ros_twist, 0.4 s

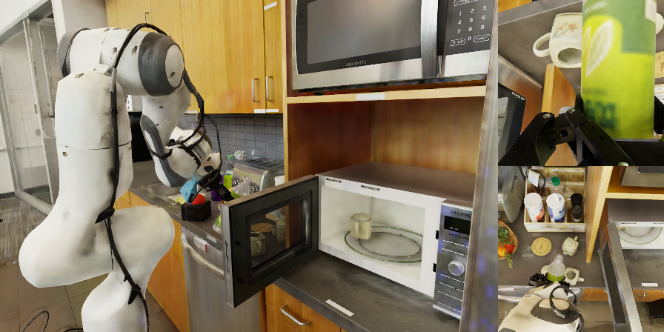R 521 163 164, 56 -30 -77, 50 86 2, 61. Camera -231 -559 504, 74 65 -19, 65 -76 -4

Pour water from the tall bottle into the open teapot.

twist: {linear: {x: 0.100, y: 0.035, z: 0.039}, angular: {x: -0.14, y: -0.28, z: 0.10}}
gripper: {position: 0.021}
